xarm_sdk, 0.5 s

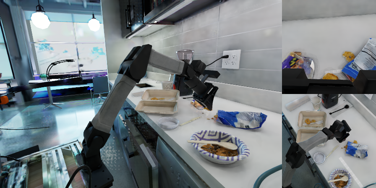R 565 -96 35, 67 -31 -67, -42 -91 0, 40. Camera -103 -444 283, 58 78 -23, 80 -60 -4
arm.set_servo_cartesian([565.2, -96.3, 35.3, -179.9, -47.9, -25.0])
arm.set_gripper_position(464)

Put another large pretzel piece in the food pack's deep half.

arm.set_servo_cartesian([569.1, -97.6, 81.9, -176.6, -53.8, -27.6])
arm.set_gripper_position(447)
